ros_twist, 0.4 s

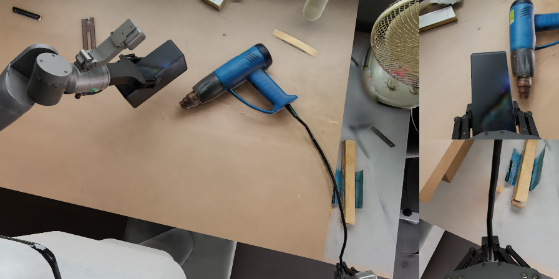R 90 -505 -81, 64 23 -73, 41 -91 7, 7. L 459 80 146, 50 -42 -76, -64 -76 0, 57. Camera 182 -166 857, 19 9 -98, 21 -98 -5

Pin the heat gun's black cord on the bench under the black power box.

right_twist: {linear: {x: 0.003, y: 0.003, z: 0.092}, angular: {x: -0.09, y: 0.33, z: 0.33}}
right_gripper: {position: 0.000}
left_twist: {linear: {x: -0.116, y: -0.051, z: 0.012}, angular: {x: 0.00, y: 0.01, z: -0.19}}
left_gripper: {position: 0.016}
